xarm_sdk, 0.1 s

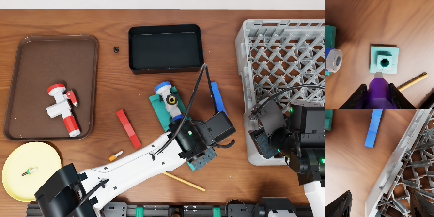R 227 -222 183, 50 16 -85, 50 -86 13, 56. L 182 -55 135, 14 -20 -97, -81 -59 0, 20. Camera 29 38 898, 34 1 -94, 1 -100 0
right.set_servo_cartesian([226.5, -222.5, 183.3, 171.4, -30.7, 34.4])
right.set_gripper_position(522)
left.set_servo_cartesian([181.5, -54.9, 135.2, 179.9, -14.3, -53.9])
left.set_gripper_position(185)

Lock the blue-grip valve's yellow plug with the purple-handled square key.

right.set_servo_cartesian([226.6, -222.4, 183.3, 171.4, -30.7, 34.4])
right.set_gripper_position(527)
left.set_servo_cartesian([209.9, -43.9, 171.7, 179.6, -15.3, -39.4])
left.set_gripper_position(79)
